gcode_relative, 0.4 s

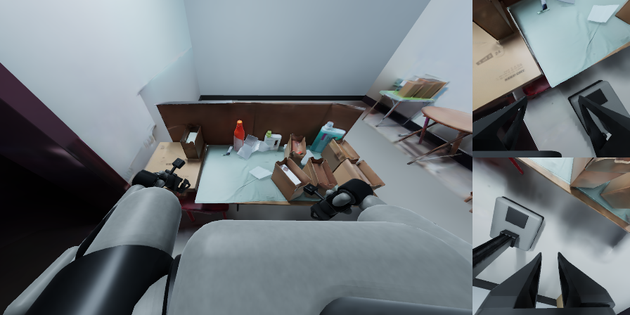R 289 -298 264, 7 4 -100, 45 -89 -1, 28. L 447 342 271, 46 -24 -86, -46 -89 -1, 89. Base. Camera 64 59 863, 69 0 -72, 1 -100 1

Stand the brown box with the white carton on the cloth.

M100 (base) 20.3 -2.3 0.0
